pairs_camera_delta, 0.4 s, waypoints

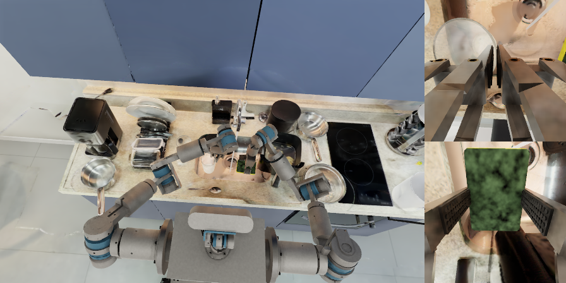R 188 138 1408, 0 39 92, 15 -91 39, 62. L 19 97 1368, -8 41 91, 99 10 4, 4. Camera 1504, 1 -48 -88

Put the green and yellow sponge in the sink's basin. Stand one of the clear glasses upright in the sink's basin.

R: position x=+3 y=-4 z=+97 rotation rx=+0.1 ry=+0.0 rz=+0.6 grip=-4 | L: position x=+1 y=+50 z=+89 rotation rx=-0.1 ry=-0.2 rz=+0.0 grip=-4
